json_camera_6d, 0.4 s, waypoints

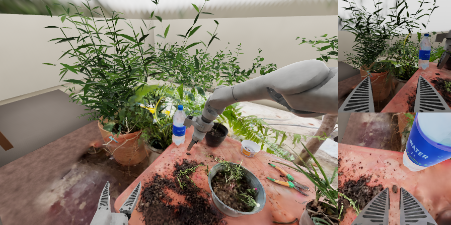R 124 210 823, -25 74 62, 46 -47 75, 27. L -184 295 556, 0 -41 91, 100 0 0, 119. Base. Camera 685, 0 -84 -54
{"right": {"position": [0.124, 0.210, 0.823], "rotation": [-0.851, -0.473, 0.226, 0.463, -0.475, 0.749], "gripper": 0.027}, "left": {"position": [-0.184, 0.295, 0.556], "rotation": [0.001, -0.910, -0.415, 1.000, 0.002, -0.003], "gripper": 0.119}, "base": [0.000, 0.000, 0.000]}

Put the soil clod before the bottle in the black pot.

{"right": {"position": [0.119, 0.249, 0.849], "rotation": [-0.846, -0.482, 0.228, 0.469, -0.469, 0.748], "gripper": 0.027}, "left": {"position": [-0.184, 0.295, 0.556], "rotation": [0.001, -0.910, -0.414, 1.000, 0.002, -0.003], "gripper": 0.119}, "base": [0.000, 0.000, 0.000]}
